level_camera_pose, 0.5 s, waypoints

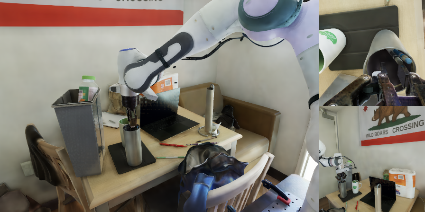R -136 383 738, -5 100 6, 30 7 -95, 24. Camera 586, -1 36 93, 100 3 0
R466596435495600506530507405024

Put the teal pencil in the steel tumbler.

R466590435495600506530507405024
